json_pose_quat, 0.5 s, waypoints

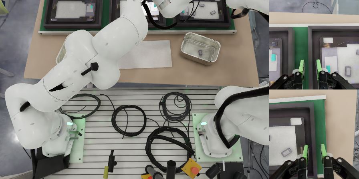R 611 -498 93, 31 0 -95, -2 -100 0, 24. L 618 -204 90, 49 -1 -87, -1 -100 0, 24. Camera -144 10 973, 31 0 -95, 0 -100 0
{"right": {"position": [0.611, -0.498, 0.093], "rotation": [0.000, 0.987, -0.012, 0.158], "gripper": 0.024}, "left": {"position": [0.618, -0.204, 0.090], "rotation": [0.002, 0.967, -0.007, 0.255], "gripper": 0.024}}

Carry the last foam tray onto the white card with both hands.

{"right": {"position": [0.614, -0.496, 0.060], "rotation": [-0.001, 0.987, -0.012, 0.158]}, "left": {"position": [0.615, -0.204, 0.057], "rotation": [0.003, 0.967, -0.011, 0.253]}}
